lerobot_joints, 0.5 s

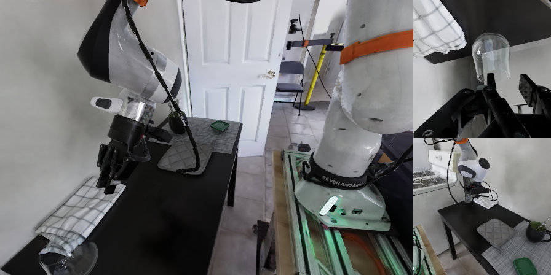R joints -10 13 25 -131 66 146 -114, 539 232 174, 16 65 -74, -95 31 6, 31. Camera 212 417 479, 28 -80 -54, -95 -30 -4
{"j1.pos": -10.1, "j2.pos": 13.1, "j3.pos": 24.9, "j4.pos": -131.2, "j5.pos": 66.3, "j6.pos": 145.9, "j7.pos": -114.1, "grip.pos": 38}

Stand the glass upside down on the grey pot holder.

{"j1.pos": -9.5, "j2.pos": 21.6, "j3.pos": 27.9, "j4.pos": -125.0, "j5.pos": 72.6, "j6.pos": 145.9, "j7.pos": -127.2, "grip.pos": 37}
